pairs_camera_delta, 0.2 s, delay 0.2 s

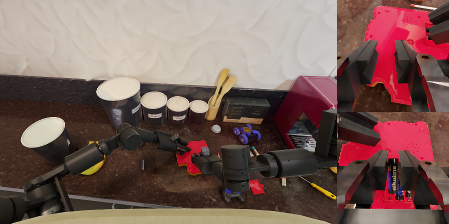R 139 200 735, -9 6 99, 99 -10 10, 13. L 88 171 788, 73 30 61, 32 65 -70, 22. Base. Camera 710, 0 -73 -68

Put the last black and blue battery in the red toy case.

R: position x=+0 y=+1 z=+1 rotation rx=-0.1 ry=+0.0 rz=+0.3 grip=-13 | L: position x=-1 y=-1 z=-2 rotation rx=-0.2 ry=-0.7 rz=+1.1 grip=-1
